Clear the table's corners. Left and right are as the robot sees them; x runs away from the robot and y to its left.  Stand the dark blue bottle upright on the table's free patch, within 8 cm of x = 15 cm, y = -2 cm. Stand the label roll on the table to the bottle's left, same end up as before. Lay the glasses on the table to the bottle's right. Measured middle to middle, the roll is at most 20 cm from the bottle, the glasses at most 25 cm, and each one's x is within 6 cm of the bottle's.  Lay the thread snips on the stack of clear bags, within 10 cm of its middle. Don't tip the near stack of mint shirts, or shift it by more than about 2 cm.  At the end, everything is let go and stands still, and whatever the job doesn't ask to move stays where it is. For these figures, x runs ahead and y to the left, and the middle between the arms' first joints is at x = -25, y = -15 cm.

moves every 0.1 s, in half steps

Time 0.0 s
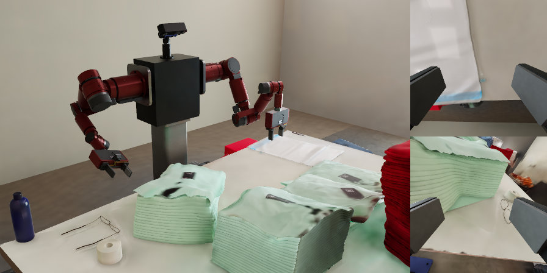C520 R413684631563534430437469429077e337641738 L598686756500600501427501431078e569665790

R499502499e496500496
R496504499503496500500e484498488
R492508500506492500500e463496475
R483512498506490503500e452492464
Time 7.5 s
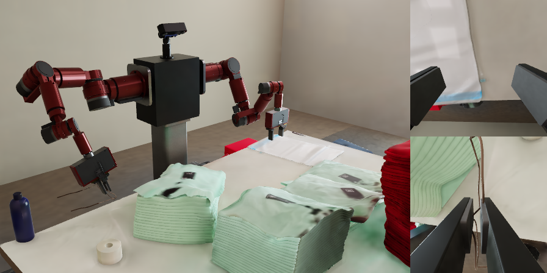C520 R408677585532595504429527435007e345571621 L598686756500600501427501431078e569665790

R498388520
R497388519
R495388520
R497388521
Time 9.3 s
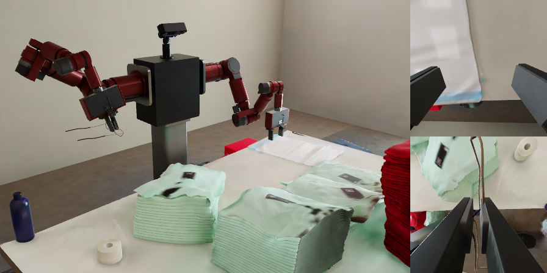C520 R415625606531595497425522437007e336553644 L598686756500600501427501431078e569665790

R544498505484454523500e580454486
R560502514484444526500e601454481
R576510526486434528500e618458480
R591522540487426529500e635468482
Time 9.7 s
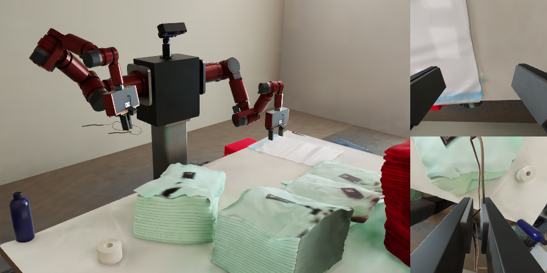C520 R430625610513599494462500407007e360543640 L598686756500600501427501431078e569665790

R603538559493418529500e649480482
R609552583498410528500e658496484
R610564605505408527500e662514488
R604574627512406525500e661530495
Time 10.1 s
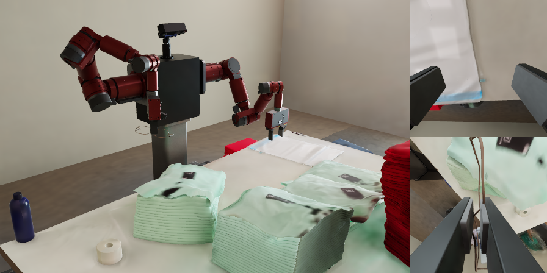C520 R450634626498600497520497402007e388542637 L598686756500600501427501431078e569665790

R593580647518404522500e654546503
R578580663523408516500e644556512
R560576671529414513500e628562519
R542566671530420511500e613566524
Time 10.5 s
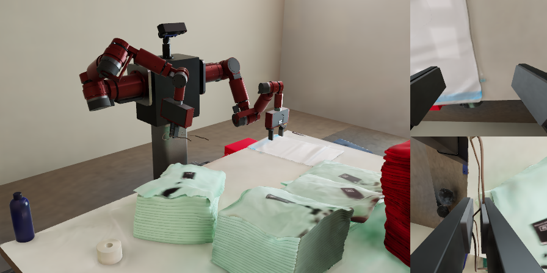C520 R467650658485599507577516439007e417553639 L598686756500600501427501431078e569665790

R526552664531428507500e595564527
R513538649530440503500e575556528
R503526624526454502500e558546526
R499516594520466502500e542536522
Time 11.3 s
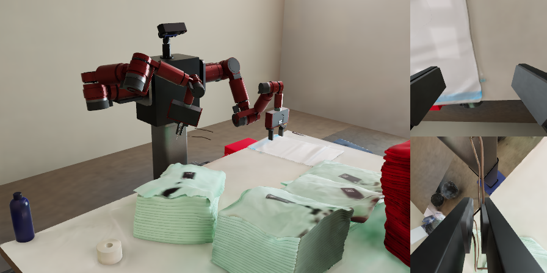C520 R470659696473594521596529493007e437568646 L598686756500600501427501431078e569665790

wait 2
R507512495e506510497
R525544482503500500500e518538492
R540588468506502500500e531570487
R543626458e538598488
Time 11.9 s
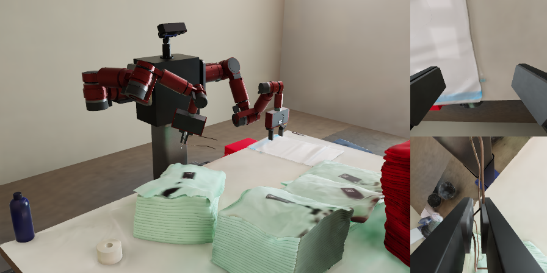C520 R477673690475594523596528493007e441578645 L598686756500600501427501431078e569665790

R536648452503500503500e538616494
R522656455502498504500e531622501
R505646462499496504500e523612507
R496618475e513590509
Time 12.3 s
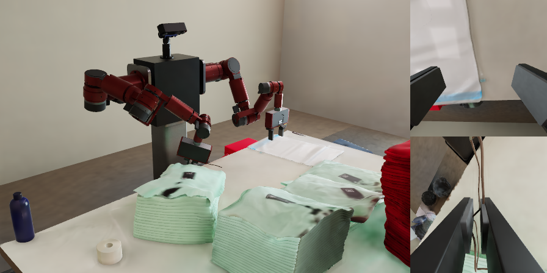C520 R481703680473594523596529495007e447600645 L598686756500600501427501431078e569665790

R494574486500498503500e506556508
R496530496e503522506
R499506501
hold
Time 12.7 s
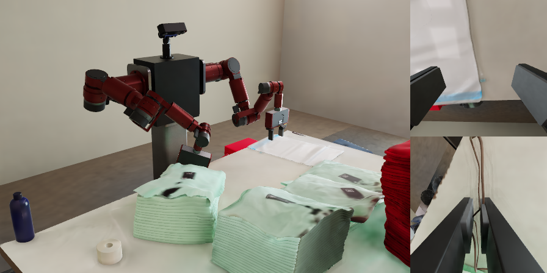C520 R481709679472593522595530495007e447606646 L598686756500600501427501431078e569665790

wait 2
R499508501499498499500
R499516501
R499510501500500500524
R500502500500500500524
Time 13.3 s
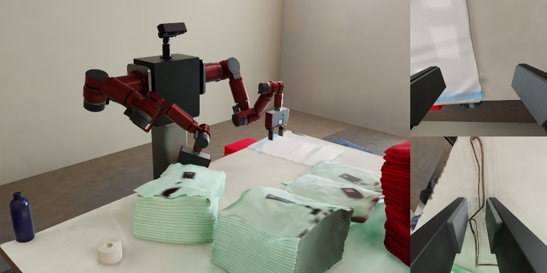C520 R480711680472593522595530496025e447607646 L598686756500600501427501431078e569665790

R500500500500500500510
hold
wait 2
R508454494499504499500
R518408486500508497500
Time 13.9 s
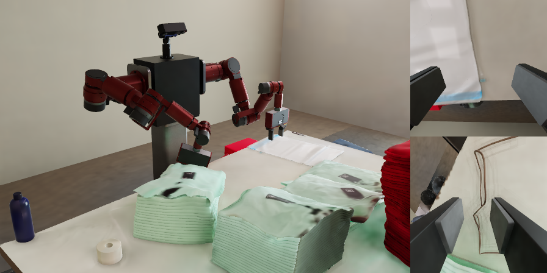C520 R481705679473594522595529494031e446602645 L598686756500600501427501431078e569665790

R515390484498518493540
R504390490495528490540
R499390480497530489531
R496390472497528489510
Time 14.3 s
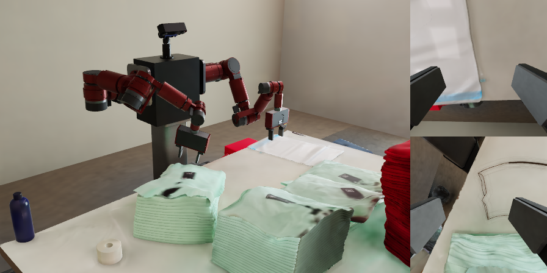C520 R482682677483595525594523475076e438582638 L598686756500600501427501431078e569665790

R493392466495528490500
R493392466497530489500
R493392466497530489500
R493392466495528490500
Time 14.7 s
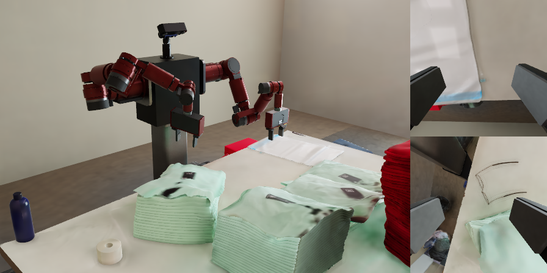C520 R480659670496597525588516454077e424564634 L598686756500600501427501431078e569665790

R491392468497528489500
R491392468497530489500
R496436480498518493500
R501482493
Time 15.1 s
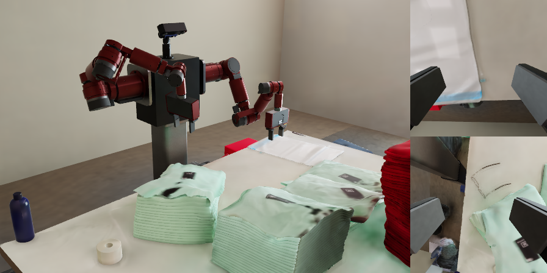C520 R479643665505597523580510441077e412553635 L598686756500600501427501431078e569665790

hold
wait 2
R502502486499506499500e496500499
R507508442494520495500e480498490
R510514382487540488500e456498477
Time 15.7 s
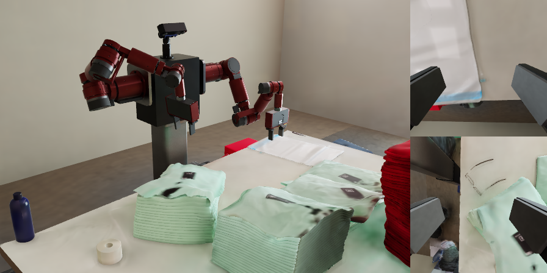C520 R480644660508597521576507436077e411553634 L598686756500600501427501431078e569665790

R502516329482558481500e433498466
R482516288481572477500e413500462
R452516259480580474500e398506461
R418514249483584471500e384510464
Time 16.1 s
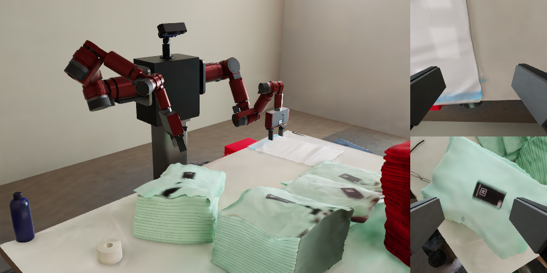C520 R475648610533594492526483405077e390554625 L598686756500600501427501431078e569665790

R382516255483584468500e377518472
R355520276484580467500e373524479
R335526309489574468500e376530487
R330530348492566471500e385534498
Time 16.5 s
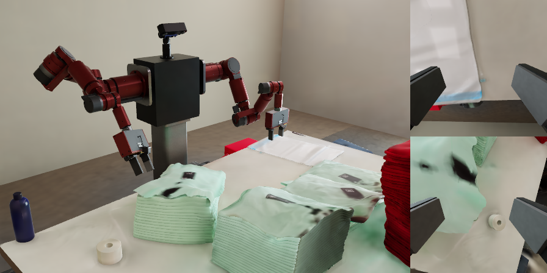C520 R444652564541582460465474410077e365559622 L598686756500600501427501431078e569665790

R342534388495558473500e398536505
R366534424497546476500e415534507
R399528454498532482500e438528509
R438518476499518489500e464516507
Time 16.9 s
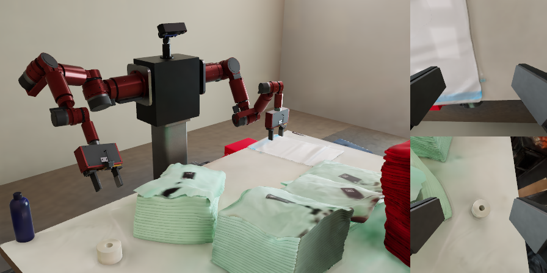C520 R420658550539575446436480426077e350565623 L598686756500600501427501431078e569665790

R477508493500506497500e486506503
R493504499
hold
hold
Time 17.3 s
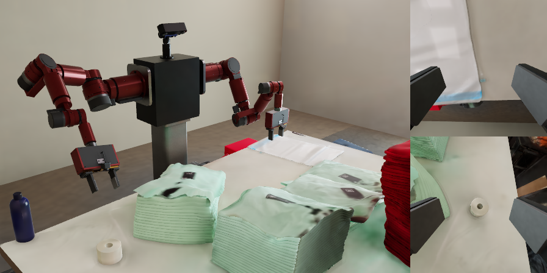C520 R418659549539574446435480427077e349566622 L598686756500600501427501431078e569665790

hold
R501508499500502497500e504504496
R501534493503508494500e516510485
R497568489505516491500e534522472
R492596490507522490500e548534462
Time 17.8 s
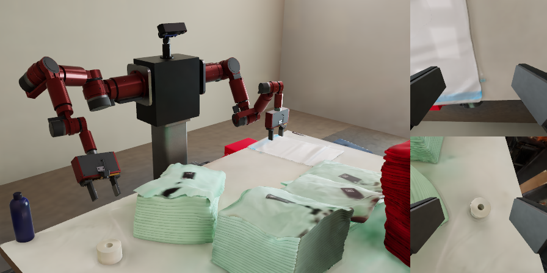C520 R418668547539573443428486433077e353570619 L598686756500600501427501431078e569665790

R486614495508524488500e555546458
R479622502508524488500e555556458
R476616508505520488500e552560464
R472604513505518488500e544560470
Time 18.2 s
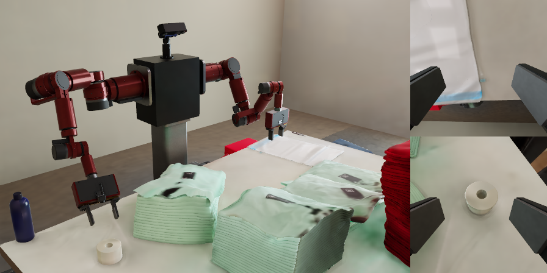C520 R414690546536571439416497446077e363580611 L598686756500600501427501431078e569665790

R475582515504514493500e533550479
R482552514503508497500e519532488
R492522509e507514495
R499506501
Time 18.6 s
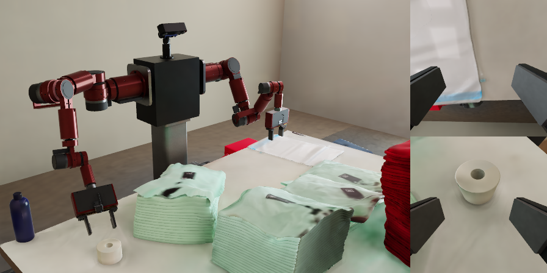C520 R411699548535571438413500450077e367586608 L598686756500600501427501431078e569665790

hold
hold
hold
R503508494
R508518488
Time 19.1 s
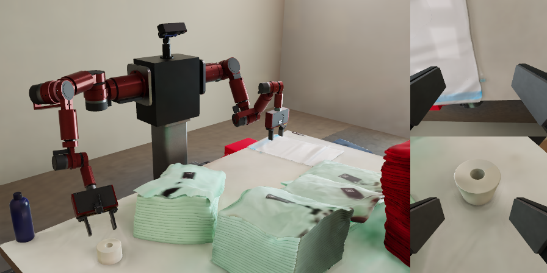C520 R412700547535571438413500450077e368587608 L598686756500600501427501431078e569665790

R508522488
R508524488
R506524487
R506524487
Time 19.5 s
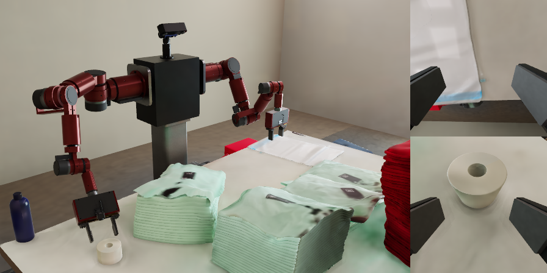C520 R413705545535571438413500450077e371591607 L598686756500600501427501431078e569665790

R508522488
R507520490
R504514493
R504512493
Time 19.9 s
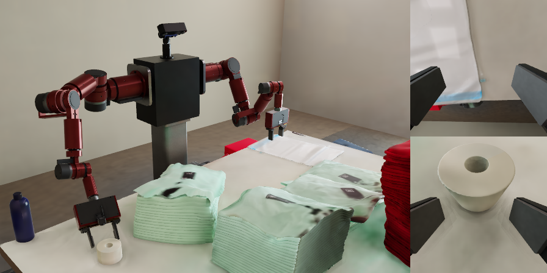C520 R414708542535571438413500450077e374595606 L598686756500600501427501431078e569665790

R507512490
R507512490
R507508490
R507506490
